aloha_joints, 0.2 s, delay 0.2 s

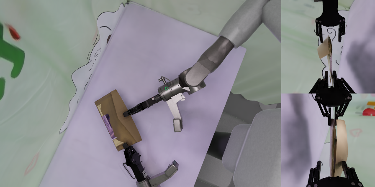R joints 62 45 -100 -109 -26 20 1, 444 43 135, 60 72 -34, 22 26 94, 55. L joints -34 68 92 -102 19 -4 46, 408 159 116, 77 -64 1, -21 -27 -94, 11. Camera 390 68 939, 6 -13 -99, -91 -40 0
[-0.588, 1.183, 1.599, -1.784, 0.337, -0.077, 0.808, 0.16, 1.081, 0.784, -1.745, -1.908, -0.452, 0.347, 0.009, 0.78]

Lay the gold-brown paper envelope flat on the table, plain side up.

[-0.588, 1.183, 1.599, -1.784, 0.337, -0.077, 0.808, 0.00, 1.076, 0.719, -1.738, -1.840, -0.443, 0.341, 0.006, 0.78]
